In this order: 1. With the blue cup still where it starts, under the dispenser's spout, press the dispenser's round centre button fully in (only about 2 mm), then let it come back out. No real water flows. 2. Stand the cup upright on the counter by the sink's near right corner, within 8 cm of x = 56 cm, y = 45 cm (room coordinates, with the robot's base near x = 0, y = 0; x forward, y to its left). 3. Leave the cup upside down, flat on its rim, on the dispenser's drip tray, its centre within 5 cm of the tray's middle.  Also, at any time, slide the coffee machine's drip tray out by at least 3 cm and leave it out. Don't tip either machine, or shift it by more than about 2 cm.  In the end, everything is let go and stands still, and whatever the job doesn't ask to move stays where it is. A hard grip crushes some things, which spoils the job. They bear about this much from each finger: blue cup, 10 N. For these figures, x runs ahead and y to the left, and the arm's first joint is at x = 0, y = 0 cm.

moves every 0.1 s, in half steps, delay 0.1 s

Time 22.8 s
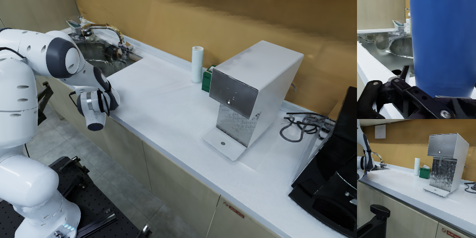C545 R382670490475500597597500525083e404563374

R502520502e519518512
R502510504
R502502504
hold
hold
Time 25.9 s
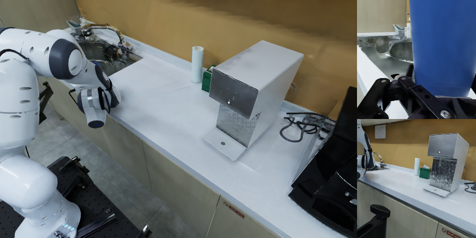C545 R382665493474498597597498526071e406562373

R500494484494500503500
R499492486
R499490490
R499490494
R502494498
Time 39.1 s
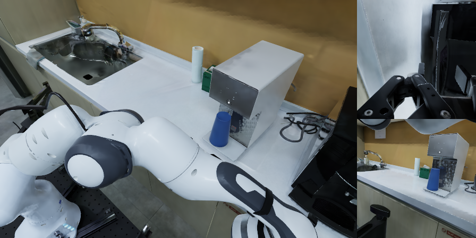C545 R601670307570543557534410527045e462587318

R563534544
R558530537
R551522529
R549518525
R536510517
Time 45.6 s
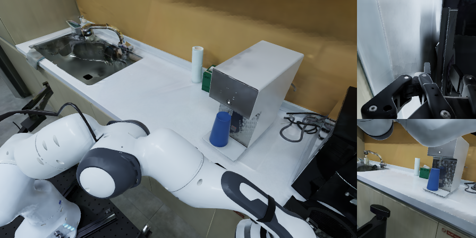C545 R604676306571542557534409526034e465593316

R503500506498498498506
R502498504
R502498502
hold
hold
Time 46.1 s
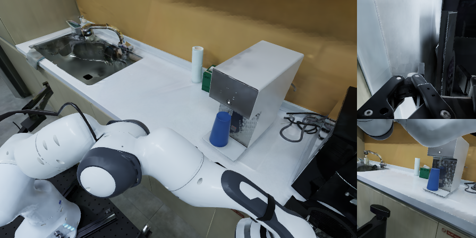C545 R604677307571542557534409526045e465593316

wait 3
R485488487
R467478473
R447454467
R427432471
R416408488
R412396505
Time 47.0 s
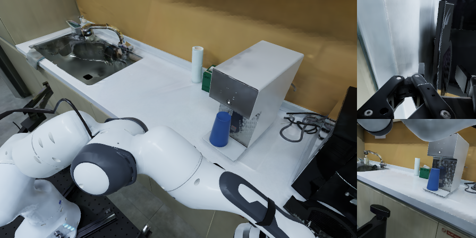C545 R601672301571543555533410528045e463589316

R425420517
R440450524
R454480523
R464498518
R469502513
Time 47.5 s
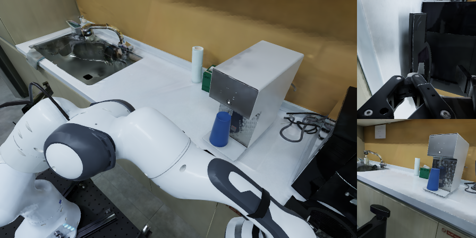C545 R594660301572542555532409527045e457577317

R477498508
R484494506
R492492503
R498496502
hold
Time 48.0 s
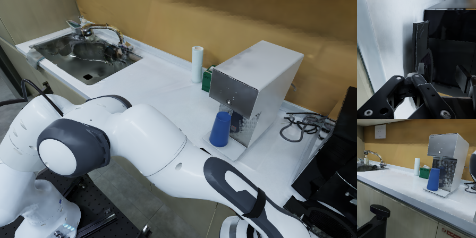C545 R590660302571543557533409527045e456575318

R504502502
R504504500
R504502498
R504502498
R504502498
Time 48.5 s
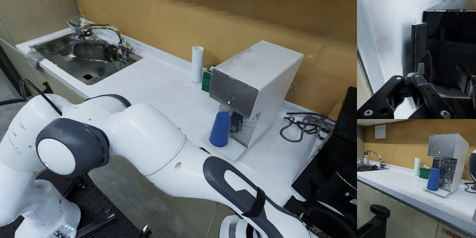C545 R590660303570542557533409527045e456574318

R504502498
R504502496
R504502496
R504502496
R504502496
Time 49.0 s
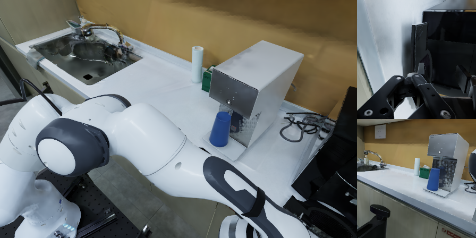C545 R590660303570542557533409527045e456574318

R504502498
R504502498
R504502500
R504502500
R504502500
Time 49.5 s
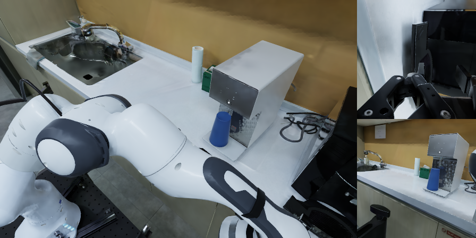C545 R590660302571542557533409527045e456574317

R504502500
R504502498
R504502498
done
